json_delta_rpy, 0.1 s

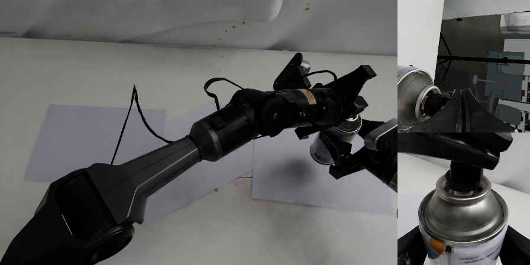R 405 -235 158, 77 57 -29, 60 -80 1, 60. L 407 -240 239, 44 -81 -39, 13 -38 92, 0. Camera 15 -8 725, 53 6 -85, 10 -99 0

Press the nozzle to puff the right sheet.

{"right": {"position": {"x": -0.3, "y": 0.8, "z": 0.5}, "rotation": {"roll": -0.1, "pitch": -0.2, "yaw": 0.2}, "grip": 0.19}, "left": {"position": {"x": 0.2, "y": -0.1, "z": -2.7}}}
